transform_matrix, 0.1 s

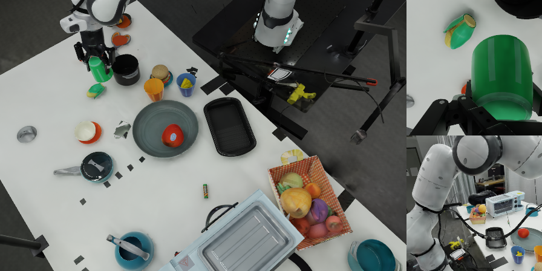R 639 -351 167, 31 17 -93, -47 88 1, 66. Camera 968 416 1081, -35 -29 -89, -63 77 0
matrix: -0.826 -0.468 0.313 0.639 -0.435 0.884 0.173 -0.351 -0.357 0.007 -0.934 0.167; gripper: 0.066

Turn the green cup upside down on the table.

matrix: -0.920 -0.137 0.368 0.651 -0.157 0.987 -0.023 -0.278 -0.360 -0.079 -0.930 0.140; gripper: 0.026
